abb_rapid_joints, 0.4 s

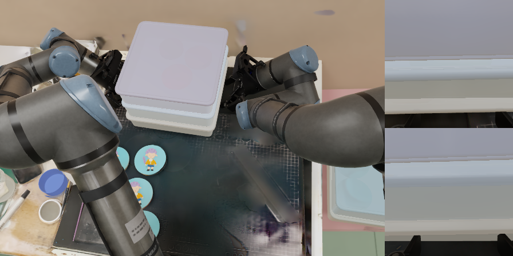R joints -72 -136 -95 -14 131 -54, 683 17 33, 11 72 -68, 99 -15 0, 87. L joints -62 -134 -77 -87 58 134, 674 291 37, -10 -65 -75, -99 15 0, 87. Camera 13 -7 987, 49 10 -86, 6 -99 -8
T_ROB_R: MoveAbsJ [-72.0,-135.7,-94.7,-14.2,131.0,-54.1], vmax, fine, tool0;
T_ROB_R: g_MoveTo 87.4;
T_ROB_L: MoveAbsJ [-62.2,-133.8,-76.8,-86.9,57.8,134.1], vmax, fine, tool0;
T_ROB_L: g_MoveTo 87.4;

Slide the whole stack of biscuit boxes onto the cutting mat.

T_ROB_R: MoveAbsJ [-74.8,-134.0,-96.6,-15.8,132.6,-57.5], vmax, fine, tool0;
T_ROB_R: g_MoveTo 87.6;
T_ROB_L: MoveAbsJ [-65.0,-131.8,-80.6,-83.9,56.2,131.5], vmax, fine, tool0;
T_ROB_L: g_MoveTo 87.1;
